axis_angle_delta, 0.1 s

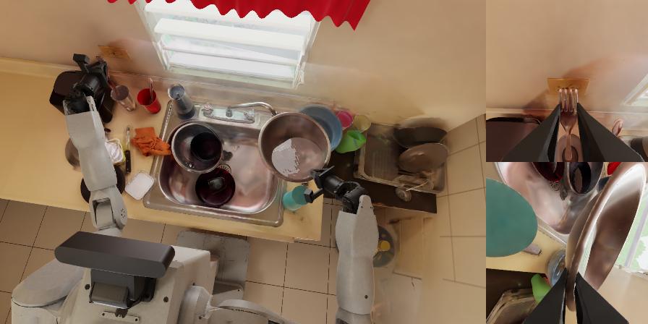R 467 -425 369, 52 50 -70, 55 43 72, 9. L 777 454 429, 96 3 -27, 3 -100 -1, 25. Camera 198 -197 1304, 28 4 -96, 14 -99 0

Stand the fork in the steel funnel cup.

right position: 0.0 0.0 0.0; rotation: 0.33 -0.85 -0.40 0.1; gripper: 0.0
left position: 0.1 -0.2 -4.0; rotation: -0.55 0.76 0.35 1.7; gripper: 0.0
